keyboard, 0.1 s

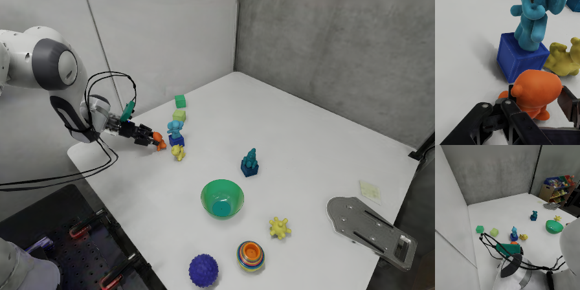R -259 699 760, 87 49 4, 15 -19 -97, 51. Camera 750, 2 69 72, 100 -2 0

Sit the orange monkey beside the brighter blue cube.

> x40
